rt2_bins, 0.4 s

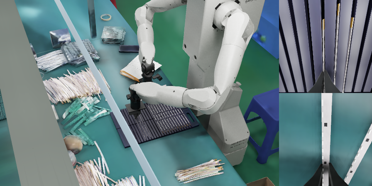R 372 -78 13, 0 -1 -100, -17 99 -1, 8. L 529 98 25, 1 -1 -100, -100 6 -1, 1. Camera 1083 1425 1556, -29 -67 -68, -92 40 0

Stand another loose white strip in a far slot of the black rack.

0 128 128 128 128 128 128 248 130 127 128 128 129 128 255
